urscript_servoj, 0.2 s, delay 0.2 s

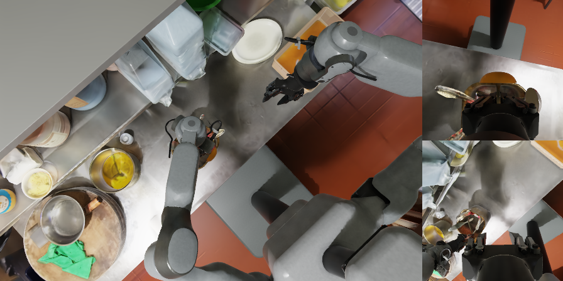R joints 96 39 -114 96 -130 -14 80, 419 -206 451, 4 35 -93, -72 -64 -27, 54. L joints 124 78 -75 -81 -33 -31 67, 451 61 212, -26 1 -97, -23 97 7, 10. Camera 410 66 1319, 5 -5 -100, -67 -74 0
servoj([1.6747, 0.6857, -1.9881, 1.6753, -2.2748, -0.2519, 1.3941]) # right
rq_move(101) # right
servoj([2.1728, 1.3551, -1.3147, -1.4125, -0.5739, -0.5347, 1.1757]) # left
rq_move(227) # left

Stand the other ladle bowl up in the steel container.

rq_move(99) # right
servoj([2.2572, 1.3376, -1.3480, -1.4011, -0.4972, -0.5044, 1.1624]) # left
rq_move(255) # left
